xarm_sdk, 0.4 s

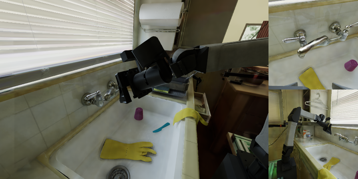R 493 53 384, 79 -30 -53, -34 -94 3, 74. Camera 324 385 600, 37 -82 -43, -90 -43 5
arm.set_servo_cartesian([493.1, 52.8, 384.1, 176.9, -58.0, -17.2])
arm.set_gripper_position(847)

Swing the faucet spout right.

arm.set_servo_cartesian([546.5, 64.4, 369.8, 177.2, -61.6, -26.8])
